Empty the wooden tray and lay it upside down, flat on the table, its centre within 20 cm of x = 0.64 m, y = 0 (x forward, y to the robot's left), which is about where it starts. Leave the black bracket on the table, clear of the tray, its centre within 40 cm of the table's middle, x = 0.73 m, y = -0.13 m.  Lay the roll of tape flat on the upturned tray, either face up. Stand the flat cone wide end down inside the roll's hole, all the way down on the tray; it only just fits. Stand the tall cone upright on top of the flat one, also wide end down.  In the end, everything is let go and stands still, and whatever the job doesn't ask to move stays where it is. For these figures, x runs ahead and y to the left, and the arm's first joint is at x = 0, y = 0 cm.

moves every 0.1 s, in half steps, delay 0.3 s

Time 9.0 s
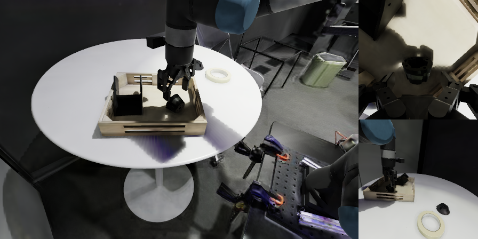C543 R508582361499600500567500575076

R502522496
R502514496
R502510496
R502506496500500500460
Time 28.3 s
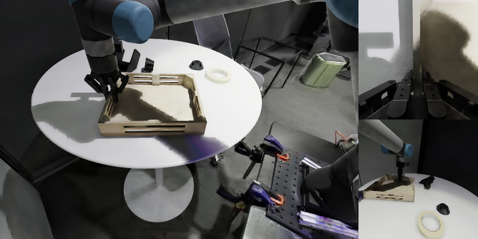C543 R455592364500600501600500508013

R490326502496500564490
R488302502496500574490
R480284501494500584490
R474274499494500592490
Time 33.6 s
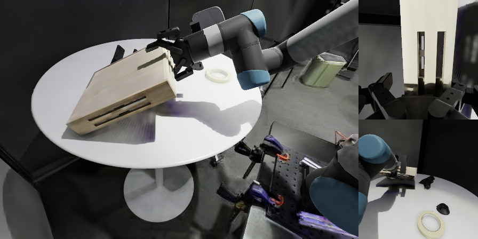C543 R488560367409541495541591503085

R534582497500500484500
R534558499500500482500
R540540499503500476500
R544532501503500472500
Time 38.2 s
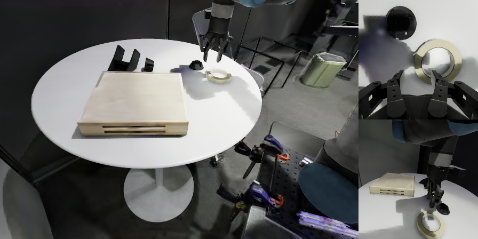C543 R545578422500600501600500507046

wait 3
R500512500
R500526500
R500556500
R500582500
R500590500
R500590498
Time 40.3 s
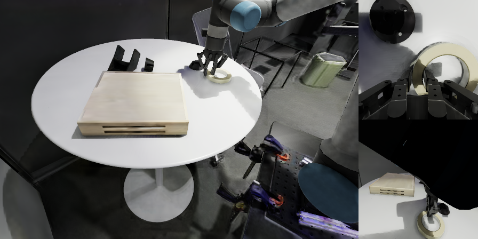C543 R545594423500600501600500507023

R494490494500500500481
R488478490
R471450473
R455422463
R429398442
R410384428
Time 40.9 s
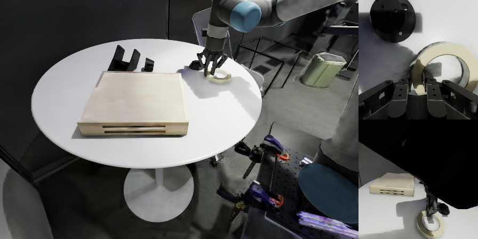C543 R545594423500600501600500507019

R388390409
R375400397
R359424384
R349444374
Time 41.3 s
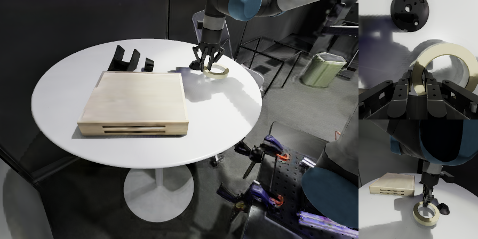C543 R537584417500600500600500507019

R341462368
R335474362
R331484360
R330490358
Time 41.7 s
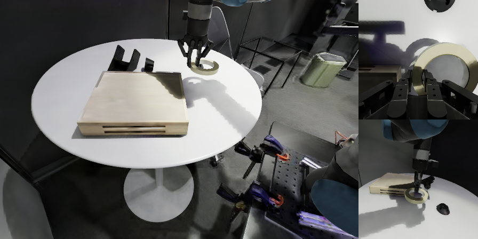C543 R521575403500600500600500507019

R332494358
R332494358
R343502368
R355508378
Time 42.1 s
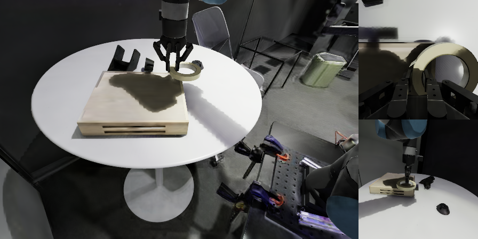C543 R501574387500600501600500507019

R382518401
R404528420
R435532444
R457534465
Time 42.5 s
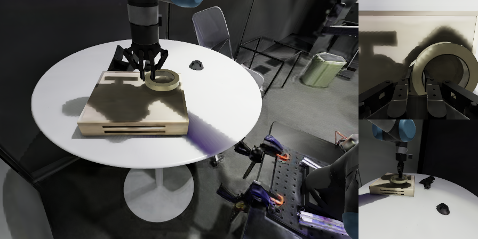C543 R483574371500600501600500507019

R475528479
R484520490
R492514496
R496508498
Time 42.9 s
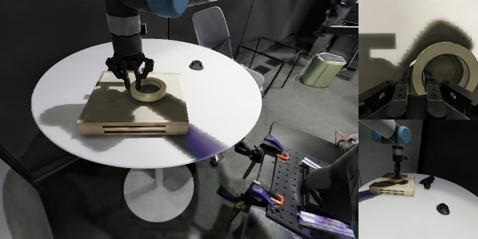C543 R474578363500600501600500507019

R498504498500500500523
R498502498500500500523
R498500498500500500523
R498500500500500500523
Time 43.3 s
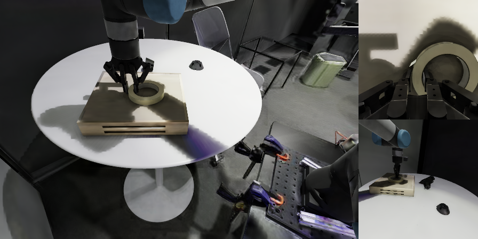C543 R472580362500600501600500507019

R498500500500500500520
R500500500500500500506
hold
hold
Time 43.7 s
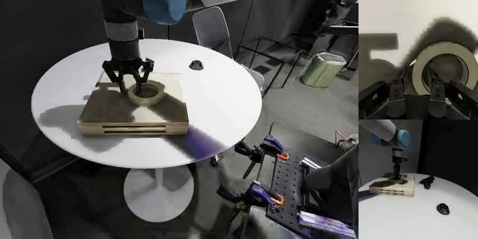C543 R472581362500600501600500507039

hold
R502478504
R506458508
R531452545
R556448579
R585462618500500500509
R608476647500500500509
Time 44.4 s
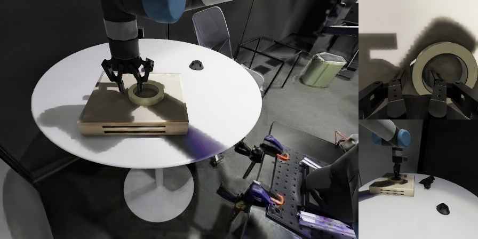C543 R473579363500600501600499507042

R622488665500500500514
R632498673500500500514
R636502679500500500513
R637504682502500502510
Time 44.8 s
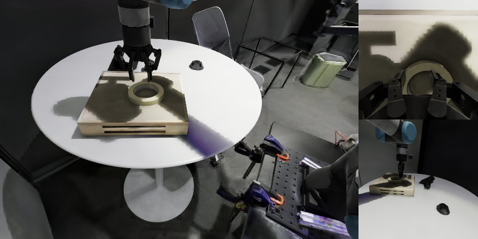C543 R481575375501600501600499507045

R639506682502500502511
R639506682500500502509
R639506682500500500511
R639508682500500500510
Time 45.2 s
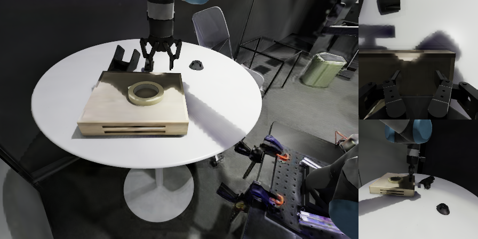C543 R496575396501600500600499507057

R636510679500500500511
R634510675500500500510
R620510659500500500510
R608508641500500500507
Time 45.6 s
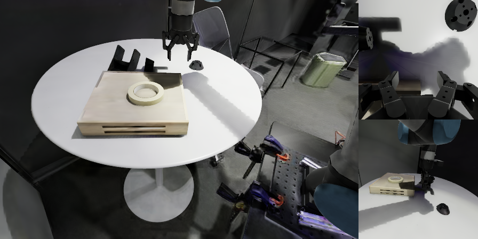C543 R510576415500600501600500507065

R585506610500500500505
R564504584
R543504553
R527502533
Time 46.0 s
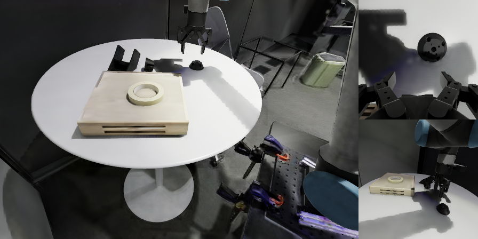C543 R526577437500600501600500507075

R516502516
R510500508
R506500504
R504500504
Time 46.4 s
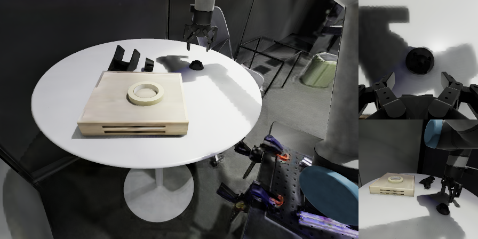C543 R532578445500600501600500507077

R504500502
hold
hold
hold
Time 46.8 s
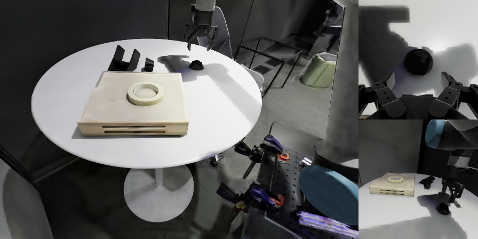C543 R533578445500600501600500507077

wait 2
R498512500
R498526500
R498554500
R498578498
R498584498
R500584498
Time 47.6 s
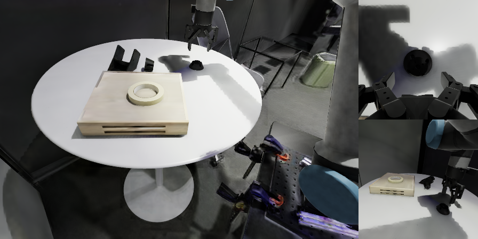C543 R533579446500600501600500507077

R500566498
R500550496
R500532496
R500520496
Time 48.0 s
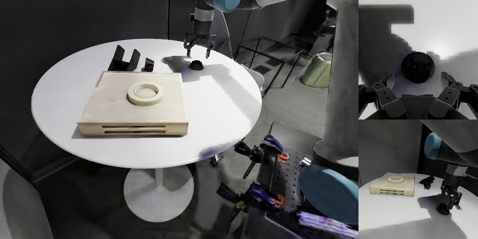C543 R533587446500600501600500507077

R498514498498500500460
R498510498498500500460
R498506498498500500460
hold
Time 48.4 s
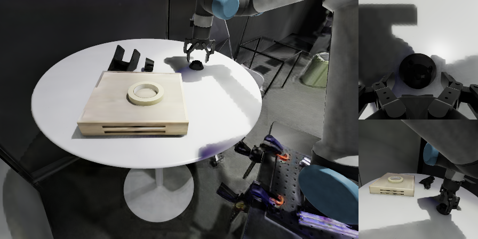C543 R533592446500600501600500507077

R498500498500500500460
R498500500500500500460
R500500500500500500460
R494488492500500500460
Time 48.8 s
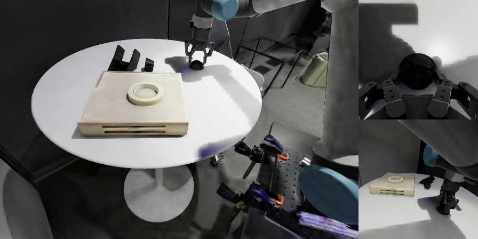C543 R533593446500600500600500507055

R490476486
R477440463498500500490
R465404445496500500490
R450374417494500500490
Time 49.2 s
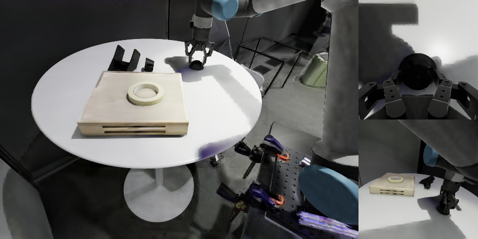C543 R533593445500600500600500507054

R437356396492500500490
R423362372488500500490
R414372356486500500490
R402400335484500500490
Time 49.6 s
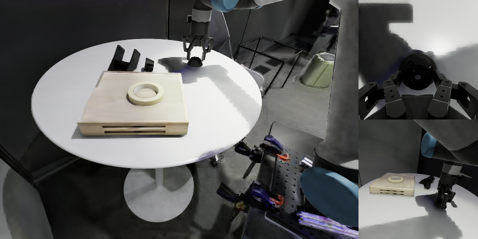C543 R530584439501600498600500507054

R394426323482500500490
R387450309480500499490
R383466301478500499490
R381478297478500499490
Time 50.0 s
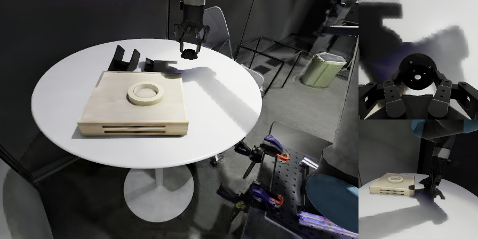C543 R521572425501600493600500507054

R379484295476500499490
R383488301476500499490
R387492307478500499490
R400498329480500499490
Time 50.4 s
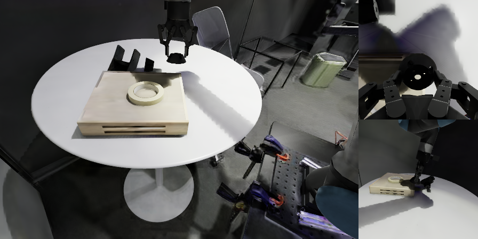C543 R505567400502598482600500507054

R412506350482500500490
R431512384484500500490
R448516413488500500490
R465514443492500500490
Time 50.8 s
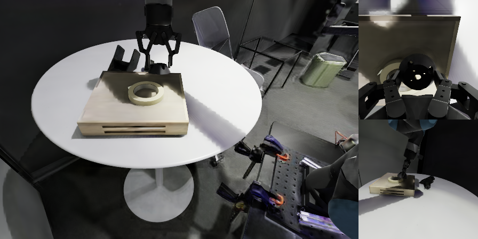C543 R492566377502596473600500507054

R479512463
R489508480
R494504490
R496504494
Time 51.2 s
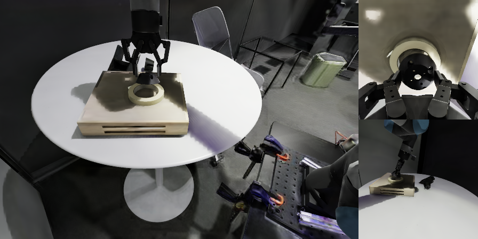C543 R485568365502595467600500507054

R498502496
hold
hold
hold
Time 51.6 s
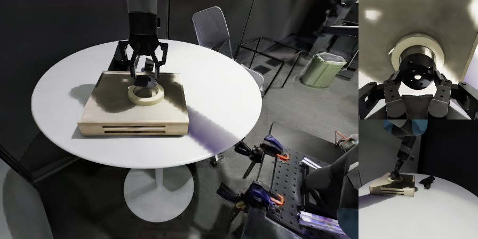C543 R484569363502594467600500507054

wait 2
R502506502
R502512502
R502522502
R502532502
R502532508
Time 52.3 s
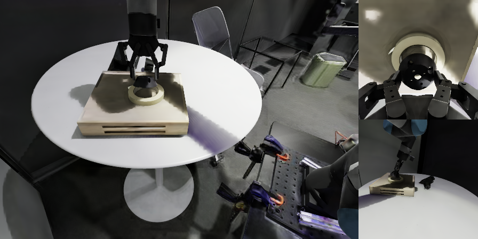C543 R484569363502594467600500507054

R502530512
R500520518
R499514522
R499512522504500500490
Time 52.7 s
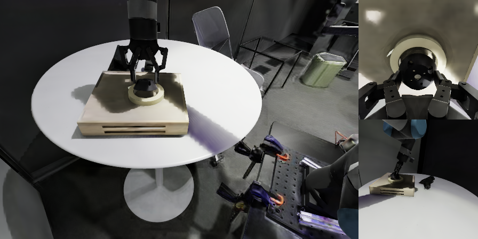C543 R484572363502594467600500507054

R499512520510500500490
R500512514518500500490
R502516508526500501490
R502514500532500503490
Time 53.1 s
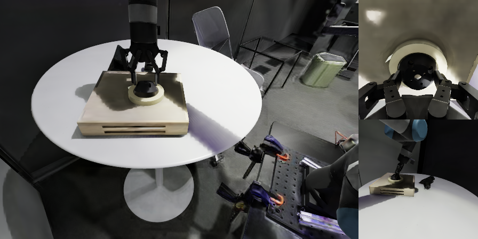C543 R484574365502594467600500507054

R502512496538500503490
R502510494540500503490
R502508494542500503490
R500506494538500503490
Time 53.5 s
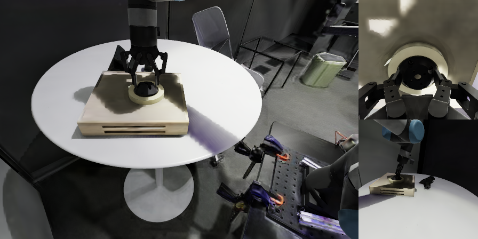C543 R484577366502597476600500507054

R500502496534500503490
R500500496524500503490
R502500498516500502490
R502500498508500500514
